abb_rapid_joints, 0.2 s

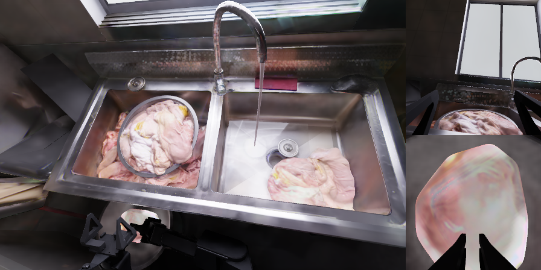R joints -41 -10 92 -67 -41 1 31, 285 299 -326, 8 74 -67, 100 -9 2, 14. L joints -10 -2 2 142 6 6 0, 300 235 85, 74 10 67, 4 -99 10, 99. Camera 322 -139 630, 43 21 -88, 15 -97 -16
T_ROB_R: MoveAbsJ [-41.1,-10.3,92.1,-67.1,-40.7,1.3,31.0], vmax, fine, tool0;
T_ROB_R: g_MoveTo 13.9;
T_ROB_L: MoveAbsJ [-9.6,-2.3,2.5,141.8,6.2,6.1,-0.1], vmax, fine, tool0;
T_ROB_L: g_MoveTo 99.2;

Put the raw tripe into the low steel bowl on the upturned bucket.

T_ROB_R: MoveAbsJ [-38.6,-11.1,92.1,-63.1,-39.8,2.2,29.6], vmax, fine, tool0;
T_ROB_R: g_MoveTo 0.0;
T_ROB_L: g_MoveTo 99.9;
